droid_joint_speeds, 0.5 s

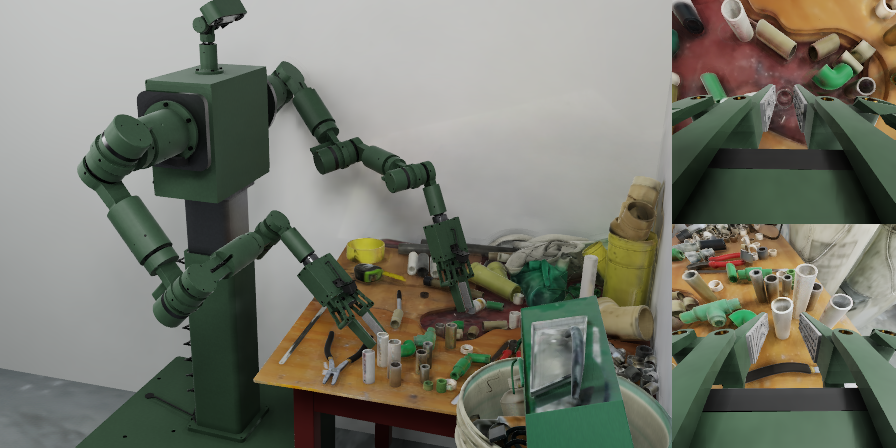R joints 136 -78 2 100 -4 -99 -82, 516 -247 62, 75 -20 -63, -25 -97 0, 39. L joints -138 -117 127 -37 -5 66 -16, 655 57 27, 37 -21 -91, -49 -87 0, 22. Camera 951 -1675 871, -32 88 -34, 94 35 0

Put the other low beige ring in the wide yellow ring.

[0.10, -0.06, 0.15, 0.28, 0.16, -0.31, -0.19, 0.52, 0.54, 0.16, 0.20, -1.39, 0.42, 1.02, -0.66, 0.81]
